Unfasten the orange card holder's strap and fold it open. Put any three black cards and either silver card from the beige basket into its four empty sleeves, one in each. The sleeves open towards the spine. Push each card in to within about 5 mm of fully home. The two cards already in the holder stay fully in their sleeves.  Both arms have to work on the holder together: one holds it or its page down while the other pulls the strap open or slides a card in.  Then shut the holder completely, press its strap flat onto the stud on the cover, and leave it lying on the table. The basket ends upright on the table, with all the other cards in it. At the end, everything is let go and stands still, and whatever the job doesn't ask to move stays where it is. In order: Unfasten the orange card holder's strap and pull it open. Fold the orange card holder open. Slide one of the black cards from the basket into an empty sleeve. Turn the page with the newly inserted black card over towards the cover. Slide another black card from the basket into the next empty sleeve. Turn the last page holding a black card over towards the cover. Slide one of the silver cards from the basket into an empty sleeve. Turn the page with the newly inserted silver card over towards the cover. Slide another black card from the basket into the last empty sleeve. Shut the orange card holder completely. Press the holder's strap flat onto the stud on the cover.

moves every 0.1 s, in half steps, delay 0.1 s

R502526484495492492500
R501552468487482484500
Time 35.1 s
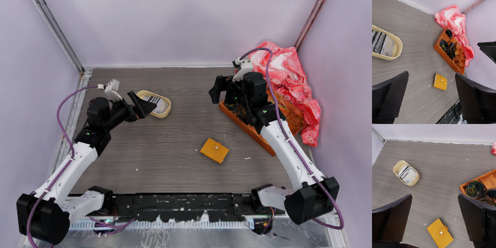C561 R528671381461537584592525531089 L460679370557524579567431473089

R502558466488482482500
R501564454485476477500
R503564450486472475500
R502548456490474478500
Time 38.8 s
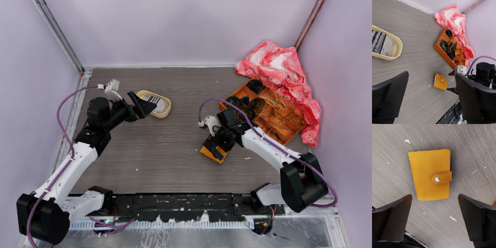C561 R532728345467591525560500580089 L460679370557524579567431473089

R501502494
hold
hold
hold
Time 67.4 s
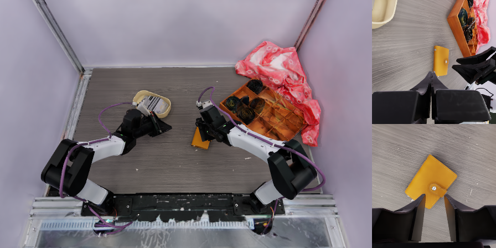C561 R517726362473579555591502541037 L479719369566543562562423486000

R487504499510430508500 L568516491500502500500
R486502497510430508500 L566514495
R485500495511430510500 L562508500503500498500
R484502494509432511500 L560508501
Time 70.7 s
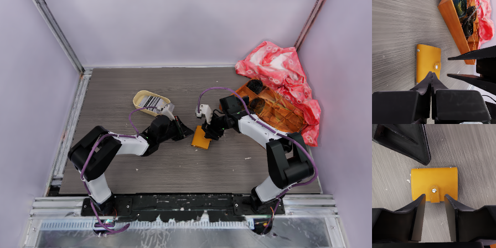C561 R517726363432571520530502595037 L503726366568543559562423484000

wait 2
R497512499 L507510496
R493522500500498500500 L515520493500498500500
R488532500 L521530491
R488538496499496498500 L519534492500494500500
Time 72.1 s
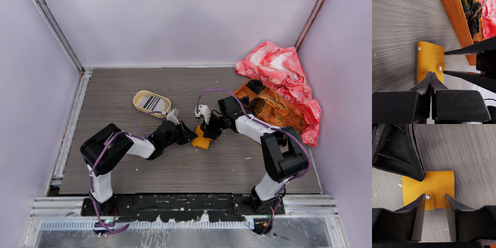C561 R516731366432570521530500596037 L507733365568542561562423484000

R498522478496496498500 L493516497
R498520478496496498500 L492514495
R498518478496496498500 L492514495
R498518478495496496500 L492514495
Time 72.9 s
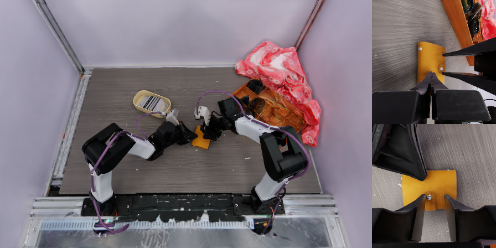C561 R516733366432570521529500596037 L507733365568540561561422484000

R499512484 L495512496
R499510484 L495512496
R499510484 L495512496
R499510484 L495512496
R499512484 L495512496
R499512484 L495512496
R499510484 L495512496
R499510484 L495512496
R499512484 L495512496
R499512484 L495510496
R499512484 L496510498
R498502482 L495510496
R498492482 L496510498
R498492482 L496510498
R498492482 L496510498
R501496487 L496510498
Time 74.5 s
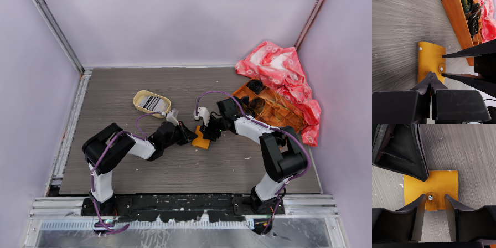C561 R515733364432571519527501596037 L507733365568540561561422484000

R505496497 L496510498
R506498501 L496508498
R505500504 L496506498
R505504504 L496506498
R505506504 L496506498
R505506504 L496506498
R505506504 L497506499
R505506504 L497506499
R505506504 L497506499
R505506504 L496506498
R505506504 L497506499
R505506504 L497506499
R505506504 L497506499
R505506504 L499506498
R505506504 L499506498
R505506504 L499506498
R505506504 L497506499
R505506504 L499506498
R505506504501502502471 L497508499
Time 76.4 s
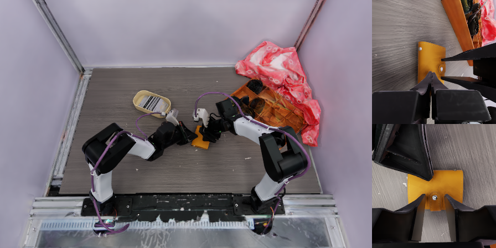C561 R515733363432572518527502596037 L507733365568540561561422484000

R505506504501502502471 L499510498
R506506501498502501479 L499512498
R504506500497502499490 L499514498
R503504498497502499490 L499514498
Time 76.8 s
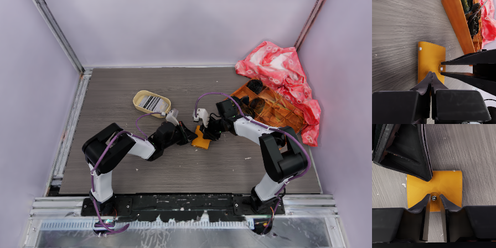C561 R515733364432571519527500596019 L507733365568540561561422484000

R503506498497502499490 L499514498
R506496498 L497514499
R508486497 L499514498
R512478497 L499512498
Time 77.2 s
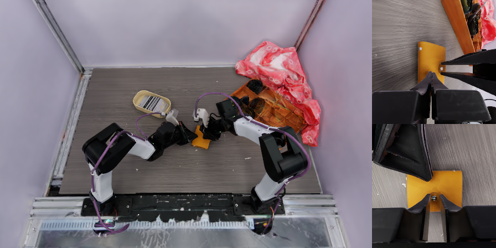C561 R515733364432571519527500596019 L507733365568540561560422483000

R516470495 L499512498
R523466492 L499514498
R531458492 L499514498
R543456489 L497514499
R551458486 L496514498
R555464486 L494514499
R549474487497504495490 L494516499499498506500
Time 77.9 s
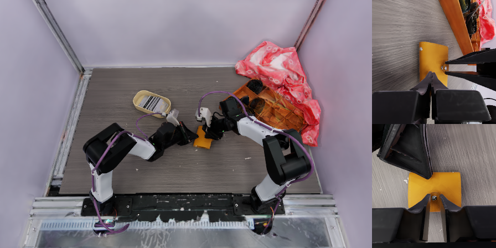C561 R517729363429568518525500597019 L508733364569539561559421483000

R549484487496506493490 L493516500497498507500
R548490486496506493490 L491514501499498506500
R551494486495508492490 L491514501499498506500
R554496484495508489490 L491514501499498506500
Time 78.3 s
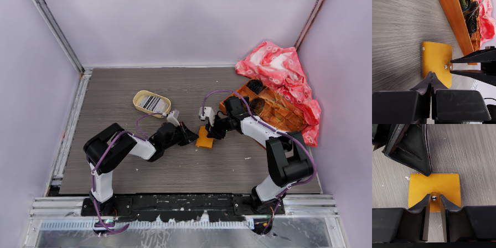C561 R519728363427566517523500597019 L508733364569539561560422482000

R555498481495510489490 L492512503
R556500480494510487490 L494510502
R553502482492510488490 L494508502
R500500500500500500490 L500500500500500500500
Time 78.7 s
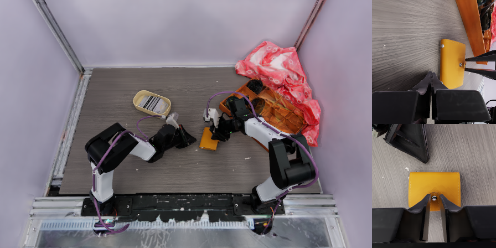C561 R526730360431571517527503596019 L506739362566545560564425486000

R500500500500500500490 L500500500
hold
R501498502
R500494504
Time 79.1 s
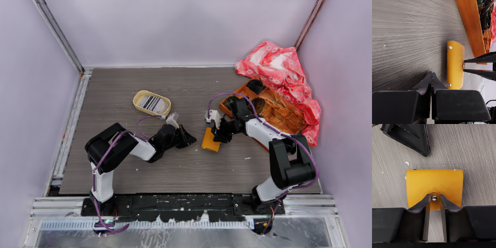C561 R526731359431571517527504596019 L506739362566545560564425486000

R500492507
R500492507
R500494507 L500480500
R498496508 L502460499502500499500
R498498508504502500490 L509444499
R498502508 L519428497504500495500
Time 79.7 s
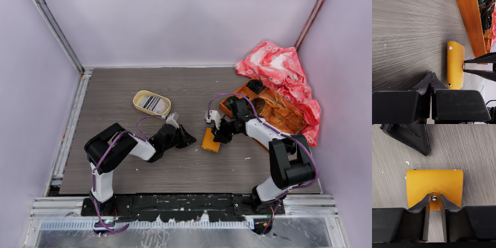C561 R526731359432571516527504596019 L505739362565548559566426487000

R499504510 L542428502507500488500
R500506507 L567424504511500483500
R500506507 L584426505513502480500
R500504504 L591426505513504475500
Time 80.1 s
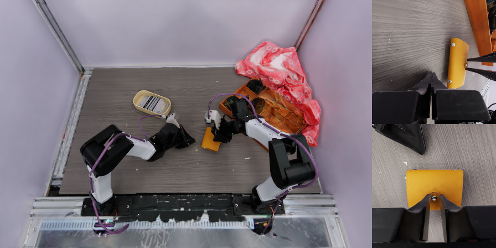C561 R526732360432571518527502596019 L506739361560554560572431490000

R500502504 L585430507513504472500
L570430509512504471500
L565434508512502471500
L562436507512504471500
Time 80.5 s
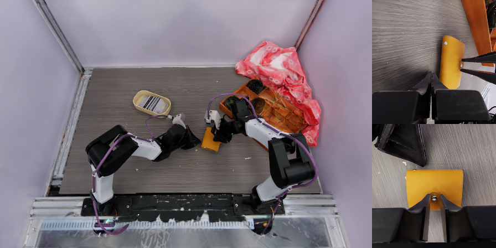C561 R526732360432571518527502596019 L511739360560553560571431490000

L565438505513504472500
L564440504511504474500
L563444502511506474500
L565446501510506475500
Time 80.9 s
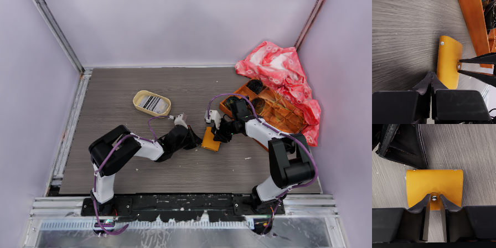C561 R526732360432571519528501596019 L513739361560551561571430489000

L565446501509508473500
R498500497 L563446497509508473500
R494498494 L560446497507508474500
R493500493 L559446495507508474500
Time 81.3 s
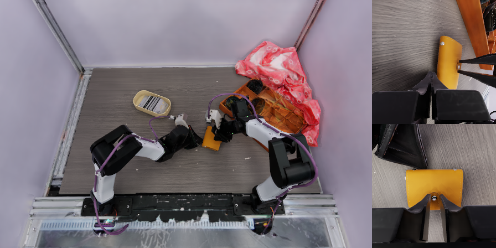C561 R527732361433571520529500596019 L514739362559551563571430490000

R493498493 L559446495507510474500
R493498493 L559446495507510474500
R493500493 L559446495507510474500
R494500494 L557446496507510474500
R494500494 L557446496507510474500
R494498494 L559446495507510474500
R494498494 L557446496507510474500
R494500494 L557446496507510474500
R494500494 L557446496507510474500
R494500494 L557446496507510474500
R500500500500500500490 L500500500500500500500
hold
L504496500
L506496498
L502476499503504491500
L500458500504508483500
L498438501506510477500
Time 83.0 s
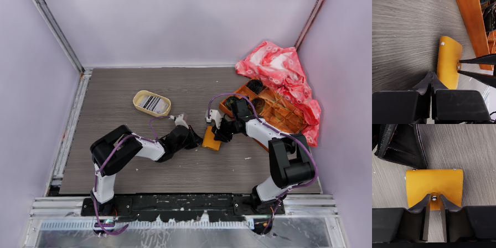C561 R527732361433571520529500596019 L514739362559550563571430489000

L501416502509514470500
R508502505 L507418503510512472500
R515502509502504496490 L518420505511510474500
R515502509504504495490 L527422509511508474500
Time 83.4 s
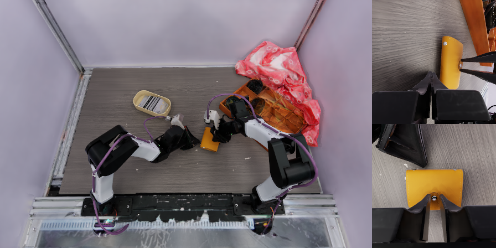C561 R525732360431570518527502596019 L509739360561551560570429489000

R513502508504504495490 L530422509513506475500
R513502508502502496490 L528422510513506475500
R513502508502502496490 L528422510513506475500
R512502507 L528426510511506476500
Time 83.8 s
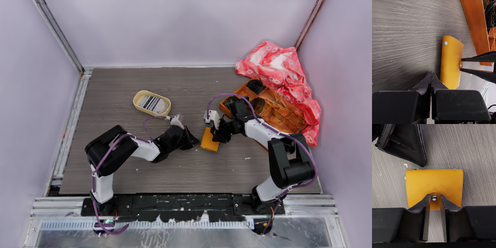C561 R525732360431570518527502596019 L509739360562551560570429489000

R509502506 L529426512513504475500
R506502506 L530428516514504477500
R505502504 L529430519515500476500
R505502504 L526438521515500479500
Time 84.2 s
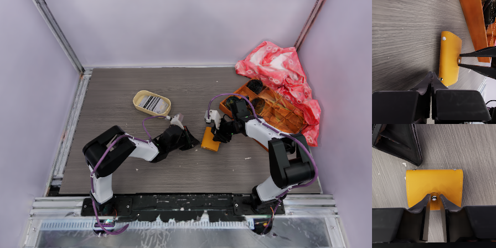C561 R526732360431570518528502596019 L510736359564550557568427488000

R503502505 L523450521512498482500
R503502505 L519460519510498486500
R503502505 L515468516510498489500
R503500505 L513474513506498491500
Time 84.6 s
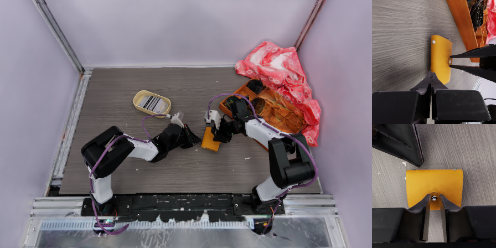C561 R526732360431570518527502596019 L512732360567545559564424485000

R502500503 L508484509504498495500
R502500503 L502494503
R502500503
L497506499
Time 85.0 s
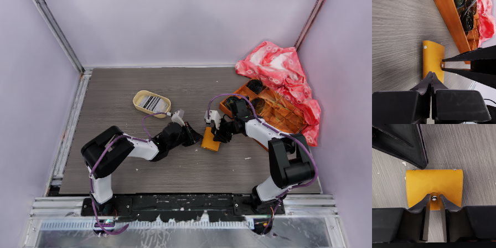C561 R526732360431571518527502596019 L513729361568541560561423484000

L497506499
L497506499
L497506499
L497506499
L497504499
L499504498
L499504498
L497506499
L499504498
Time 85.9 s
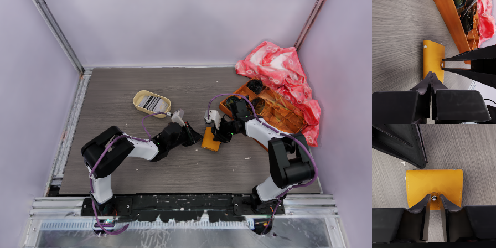C561 R526732360432571519528501596019 L513729361568541560561423484000

L499504498
L516510499
L531512499499502503500
L532512501
L534528494
L527550487494502509500
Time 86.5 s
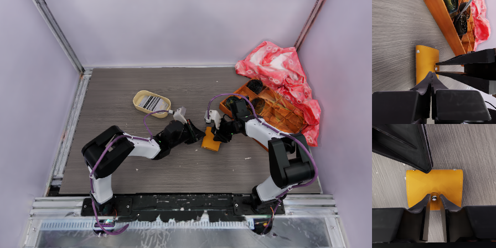C561 R526732361432571519528501596019 L517726363569538562559422482000

L525558486492502510500
L522552490494502509500
L515546493494502506500
L507544493496500505500
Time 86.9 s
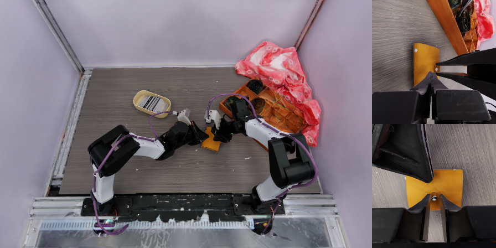C561 R526732361432571519528501596019 L520729362569540561561423482000

L505546492496500505500
L505544492496500505500
L506542491
L506540491
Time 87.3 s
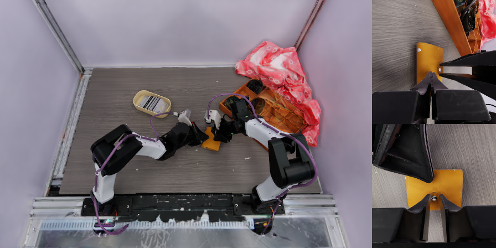C561 R527733361433572519528501596019 L520732363568541561562423483000

L506540491
L503538491
R496498498 L503536491
R496498498 L502536489
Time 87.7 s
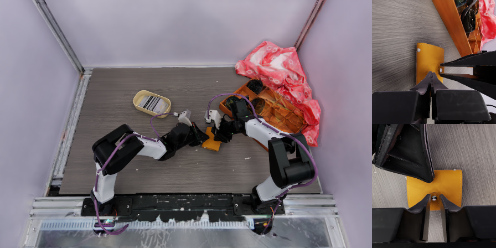C561 R527733361433572519528501596019 L520732363568541561562423483000

R497498499 L502534489
R496498498 L503534491
R496498498 L502532489
R496498498 L501528490496502505500
R496498498 L498528489494502506500
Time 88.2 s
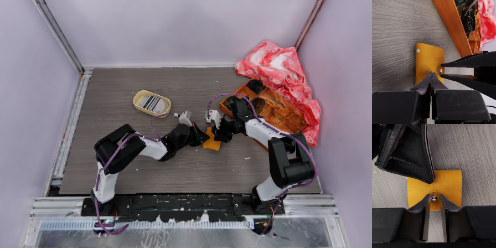C561 R527733361433572519528500596019 L521733363568539561560422483000

R496498498 L497526488495504508500
R496498498 L495526489495504508500
R496498498 L495526489495502508500
R496498498 L495526489495502508500
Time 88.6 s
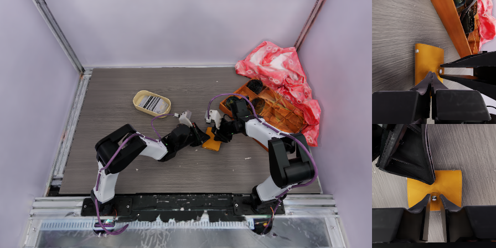C561 R527733361433572519528500596019 L522733363569539562560422482000

R496498498 L493526490495502508500
R496498498 L493526490494502509500
R496498498 L493526490494502509500
R496498498 L493526490494502509500
R499492498 L493526490494502509500
R502486499 L492524491494502509500
R505480497 L491524489494502509500
R508476497 L491526489494502509500
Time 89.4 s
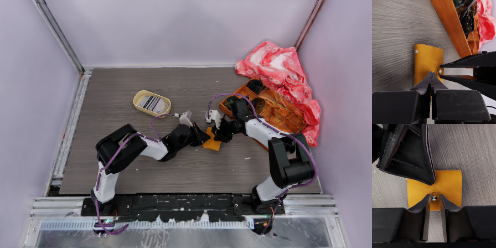C561 R527733361433572519528500596019 L522733363569539562560422482000

R506476498 L491524489495502508500
R506476498 L490522492495502508500
R503480498 L490522492495502508500
R503480498 L490522492495502508500
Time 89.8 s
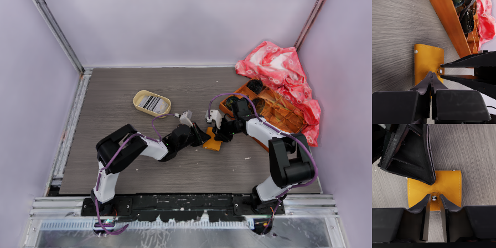C561 R527732361432571519527501596019 L522733363569538562560422482000

R503480498 L490522492495502508500
R503480498 L490522492495502508500
R503482498 L490522492495502508500
R503484498 L490522492495500508500
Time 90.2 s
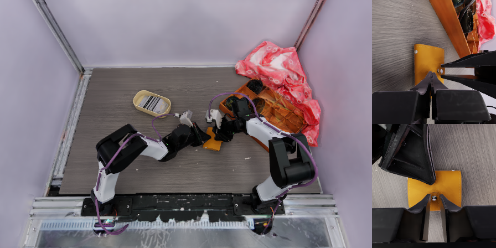C561 R528731361433572518527501596019 L522733363569538561559422482000

R502488499 L488524493495500508500
R500494500 L487524494495500508500
L487526494494500509500
L487526494494500509500
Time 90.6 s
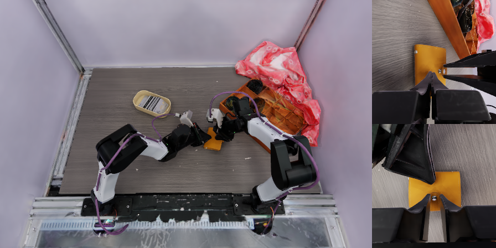C561 R528730361432571519528501596019 L523732363570538561559421481000

L487526494494500509500
R511498498500502500508 L487526494494500509500
R522494493 L487526494494500509500
R531492489 L487526494494500509500
R542494487 L487526494494498509500
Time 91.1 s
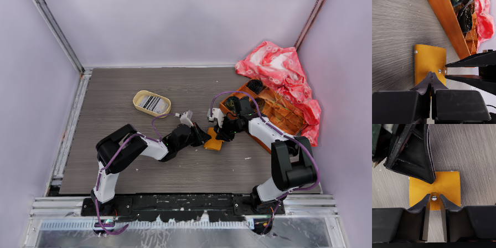C561 R530727360431570520530502596020 L523732363570538561559421481000

R531506489501498494508 L485526495495498510500
R530516490503494493500 L485524495497498509500
R528520491502494492500 L485524495495498508500
R530520490502494492500 L485524495495498508500
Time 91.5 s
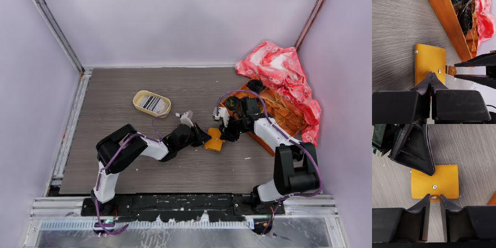C561 R533726359431569520530503595020 L523733362570538560559421481000

R524520494502496492500 L484524498495498508500
R524520494502496492500 L484522498495498508500
R524522494503496493500 L487520499497498507500
R526524493503496493500 L487520499497498507500
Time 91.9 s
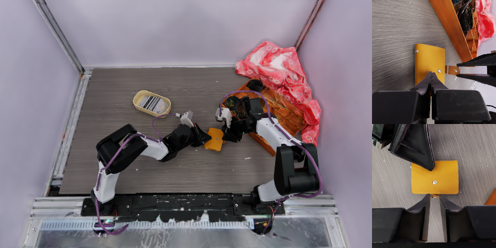C561 R536726358431569520530503595020 L523733362570538560559421481000

R527524494503496493500 L487518499497498507500
R523526495503496491500 L487518499497498507500
R518526495503496491517 L489518498497498507500
R515526497503496491517 L489518498497498507500
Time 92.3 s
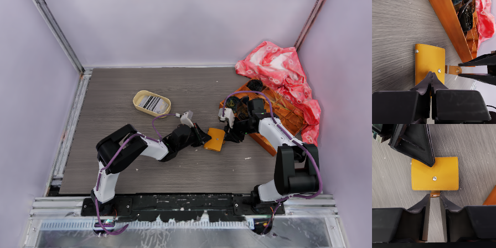C561 R538725357430569520530504595023 L523733362570539560559422482000

R514526496503496491514 L490516499497498507500
R514528496502496492500 L489516498497498507500
R511530495502496492500 L489516498497498507500
R511530495499496491500 L486518497497498507500
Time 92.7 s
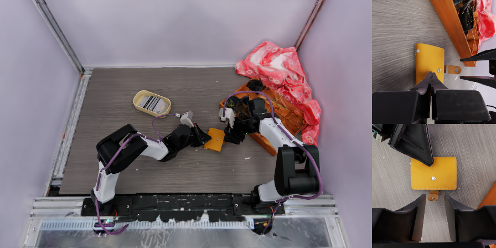C561 R538725358430569520529502596037 L523733362570539560559422482000

R508528495499498491500 L487518499497498507500
R508520497498500494500 L489518498497498507500
R505516497 L489516498497498507500
R502512499 L489516498497498507500
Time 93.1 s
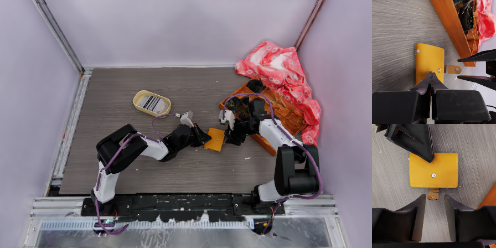C561 R539728357432571520528500596037 L523733362570539560559422482000

R500506500 L487518499497498507500
L487516499497498507500
L489518498497498507500
L489516498497498507500
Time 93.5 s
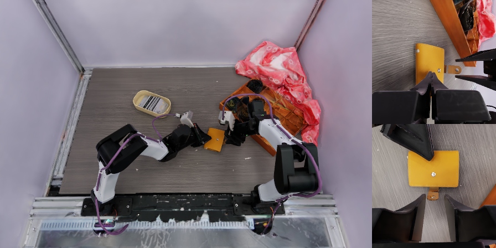C561 R540729357433571520529501596037 L523733362570539560559422482000

L489516498497498507500
L487518499497498507500
L487518499497498507500
L487518499497498507500
L489516498497498507500
L489516498497498507500
L487516499497498507500
L487518499497498507500
R502498499500502504463 L487498499497498507500
R503496498502506506463 L487478499497498507500
R503496498502508511476 L482466498497498507500
R503496498504510509481 L477458498499498506500
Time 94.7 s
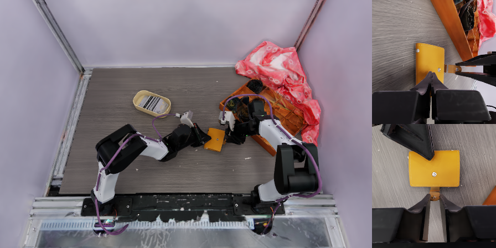C561 R540729357432570521530501596019 L522733361569542559561423483000

R504494500504508509481 L479448501
R504494500502508506481 L485448507
R504494500502506506490 L489442512505498492500
R504494500502506506490 L493436514508498490500
